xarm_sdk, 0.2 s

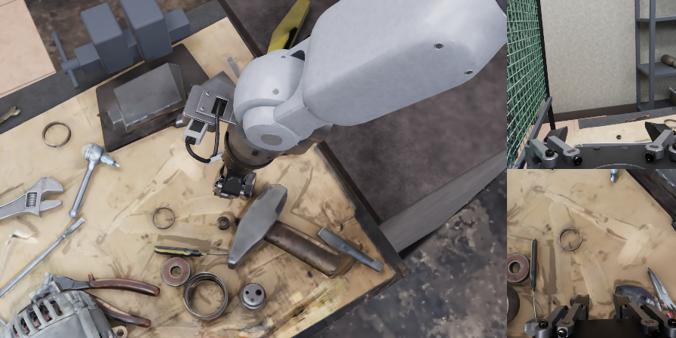R 433 -164 89, 21 17 -96, 64 -77 1, 29. L 421 320 250, 93 -27 -24, -28 -96 -2, 90. Camera 170 -22 846, 31 -24 -92, -61 -79 0
right.set_servo_cartesian([433.4, -163.9, 88.7, 179.7, -15.8, 40.0])
right.set_gripper_position(273)
left.set_servo_cartesian([420.9, 319.7, 250.0, -174.2, -75.8, -21.9])
left.set_gripper_position(850)

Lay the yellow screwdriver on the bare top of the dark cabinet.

right.set_servo_cartesian([421.9, -106.8, 86.7, 180.0, -15.4, 46.0])
right.set_gripper_position(270)
